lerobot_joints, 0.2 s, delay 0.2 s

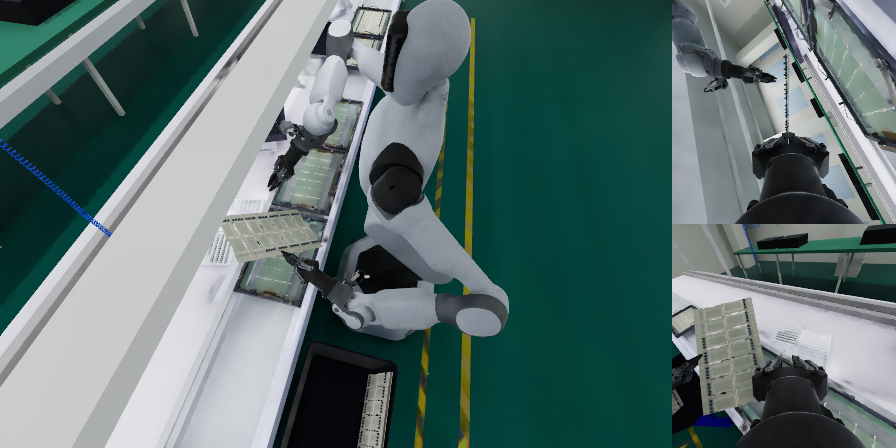R joints 32 53 -70 129 129 -13 52, 415 79 197, 52 47 -71, 57 -81 -13, 23. L joints 125 -60 -48 -113 83 5 -55, 290 306 183, 92 -32 25, 36 36 -86, 2. Camera 22 701 1052, 13 -52 -84, -97 -24 0
{"right_j1.pos": 32.0, "right_j2.pos": 53.3, "right_j3.pos": -69.9, "right_j4.pos": 128.7, "right_j5.pos": 128.7, "right_j6.pos": -12.7, "right_j7.pos": 52.3, "right_grip.pos": 26, "left_j1.pos": 124.6, "left_j2.pos": -59.7, "left_j3.pos": -47.9, "left_j4.pos": -113.1, "left_j5.pos": 82.9, "left_j6.pos": 5.1, "left_j7.pos": -55.1, "left_grip.pos": 2}

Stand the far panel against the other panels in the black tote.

{"right_j1.pos": 32.2, "right_j2.pos": 50.7, "right_j3.pos": -69.9, "right_j4.pos": 129.5, "right_j5.pos": 127.8, "right_j6.pos": -14.2, "right_j7.pos": 50.6, "right_grip.pos": 27, "left_j1.pos": 128.8, "left_j2.pos": -62.6, "left_j3.pos": -51.6, "left_j4.pos": -109.5, "left_j5.pos": 76.1, "left_j6.pos": 2.3, "left_j7.pos": -59.4, "left_grip.pos": 0}
